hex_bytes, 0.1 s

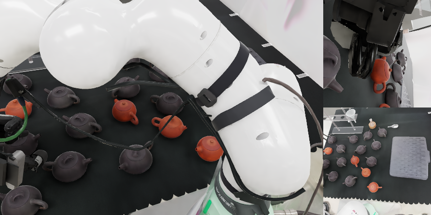R -298 577 449, 59 55 59, -71 -1 71, 70, tips -11 -86 260, -13 12 267, -38 -48 187, -55 -49 184, -73 -50 175. Camera 724, 2 70 71, 100 -4 0

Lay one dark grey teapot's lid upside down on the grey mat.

8577B98C87F77C87F72F9800800800800800800800800800800800800800800800
